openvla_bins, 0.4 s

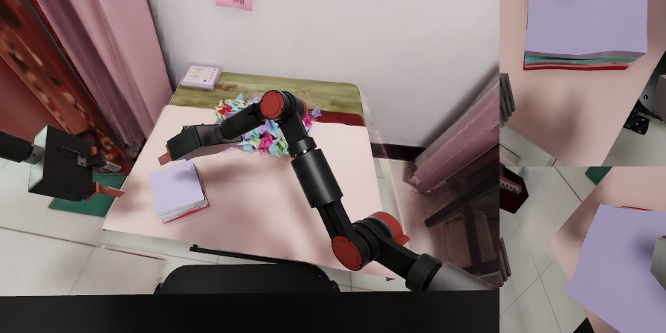R -181 -22 588, -77 29 57, 55 -16 82, 70. L -326 32 578, 46 33 82, 38 76 -52, 70. Base. Head 0 56. Camera 673, 0 -57 -82

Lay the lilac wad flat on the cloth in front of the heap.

130 130 131 128 127 128 255 130 131 133 128 128 128 255 129 128 128 128 128
